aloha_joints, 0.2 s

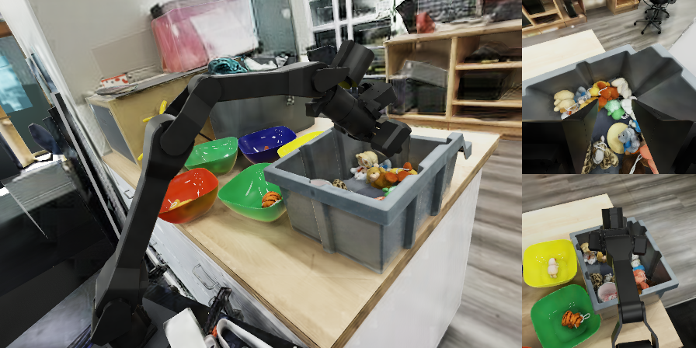R joints -32 129 117 -37 10 10, 490 -340 153, 46 -48 -74, -72 -70 1, 49. Camera -89 -425 433, 71 53 -46, 48 -85 -23
[-0.558, 2.260, 2.049, -0.643, 0.167, 0.172, 0.57]

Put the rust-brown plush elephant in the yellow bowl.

[-0.557, 2.265, 2.059, -0.649, 0.169, 0.170, 0.57]
